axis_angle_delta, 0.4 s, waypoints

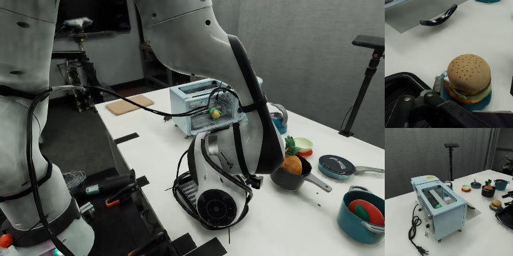R 500 -69 76, 68 54 -50, 62 -78 1, 84. Camera 101 -452 554, 45 74 -50, 84 -54 -4

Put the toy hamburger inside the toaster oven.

position: 3.2 2.4 -3.0; rotation: 0.26 0.53 0.81 1.2; gripper: 8.3
